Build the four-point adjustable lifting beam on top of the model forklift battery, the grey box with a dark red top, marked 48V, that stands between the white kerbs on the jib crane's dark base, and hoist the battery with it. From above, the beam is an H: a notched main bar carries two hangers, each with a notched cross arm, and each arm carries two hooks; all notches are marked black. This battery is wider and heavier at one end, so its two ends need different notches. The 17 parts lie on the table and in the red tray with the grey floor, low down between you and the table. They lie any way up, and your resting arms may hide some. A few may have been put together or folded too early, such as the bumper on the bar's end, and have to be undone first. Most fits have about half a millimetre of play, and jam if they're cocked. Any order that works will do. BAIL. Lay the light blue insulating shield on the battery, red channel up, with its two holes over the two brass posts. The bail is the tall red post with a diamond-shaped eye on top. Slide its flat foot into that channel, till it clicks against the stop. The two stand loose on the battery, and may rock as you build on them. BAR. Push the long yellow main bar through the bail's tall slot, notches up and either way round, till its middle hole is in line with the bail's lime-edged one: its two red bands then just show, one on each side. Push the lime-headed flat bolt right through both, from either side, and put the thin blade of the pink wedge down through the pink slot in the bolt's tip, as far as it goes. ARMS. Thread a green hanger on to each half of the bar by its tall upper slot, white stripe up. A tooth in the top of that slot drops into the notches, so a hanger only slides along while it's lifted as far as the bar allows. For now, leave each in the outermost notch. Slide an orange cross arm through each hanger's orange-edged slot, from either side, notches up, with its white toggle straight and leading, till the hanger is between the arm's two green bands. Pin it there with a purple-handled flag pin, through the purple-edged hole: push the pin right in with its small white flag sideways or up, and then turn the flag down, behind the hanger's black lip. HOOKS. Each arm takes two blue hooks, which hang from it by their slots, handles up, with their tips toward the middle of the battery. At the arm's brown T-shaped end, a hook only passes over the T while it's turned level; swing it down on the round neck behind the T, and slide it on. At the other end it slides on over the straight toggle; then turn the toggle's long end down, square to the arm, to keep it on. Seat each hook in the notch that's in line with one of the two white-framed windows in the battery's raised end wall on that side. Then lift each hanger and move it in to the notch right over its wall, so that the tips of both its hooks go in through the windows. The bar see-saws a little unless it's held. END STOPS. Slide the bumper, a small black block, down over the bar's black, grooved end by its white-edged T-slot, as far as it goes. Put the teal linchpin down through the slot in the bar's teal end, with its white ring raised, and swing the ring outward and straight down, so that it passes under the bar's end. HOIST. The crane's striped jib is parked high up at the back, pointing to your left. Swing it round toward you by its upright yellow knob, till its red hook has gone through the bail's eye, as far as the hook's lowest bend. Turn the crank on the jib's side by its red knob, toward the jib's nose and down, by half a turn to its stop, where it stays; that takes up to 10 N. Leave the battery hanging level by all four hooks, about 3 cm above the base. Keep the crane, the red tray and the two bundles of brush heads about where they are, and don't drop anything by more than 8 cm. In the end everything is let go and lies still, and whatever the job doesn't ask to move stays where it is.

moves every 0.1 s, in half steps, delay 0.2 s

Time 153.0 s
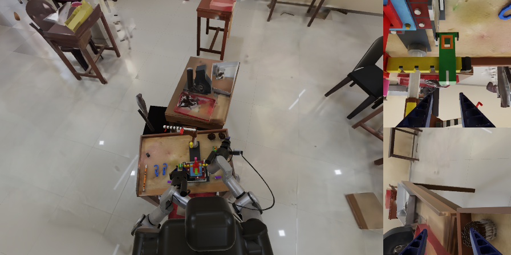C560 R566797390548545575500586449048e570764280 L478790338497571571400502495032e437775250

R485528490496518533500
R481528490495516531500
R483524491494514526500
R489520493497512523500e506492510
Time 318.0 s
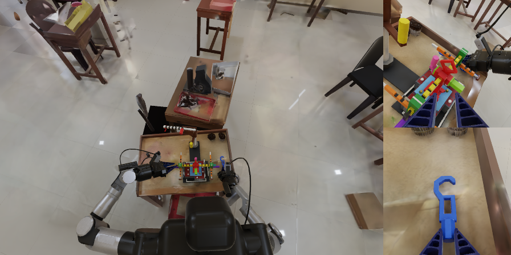C560 R556829353493555583600501508014e594771241 L473767335584539538552465422023e389730249

R499494503
R499496503
R499496503
R499496503
R499496503
R499496503
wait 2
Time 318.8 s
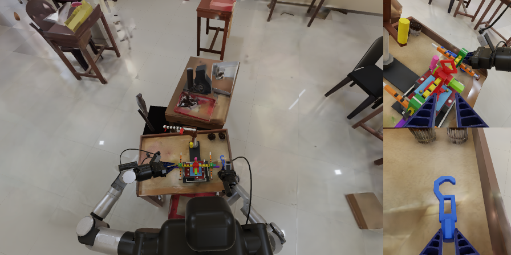C560 R556826353492555583600501508014e596770241 L473767335584539538552465422023e389730249

hold
R512478509497508511490
R524458518497518523490
R523454528497524527490
R512468525494524529490
R503474526495524531490
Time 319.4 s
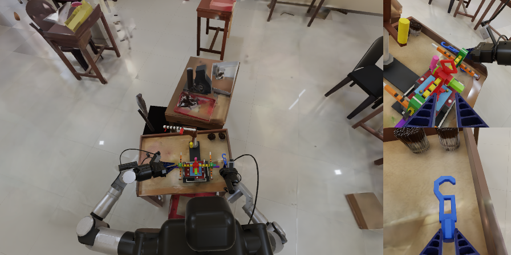C560 R558821355493555583599512500014e597769243 L473767335584539538552465422023e389730249

R502478527495526531490
R499484522493526532490
R499484522492526530490
R496488521492524530490
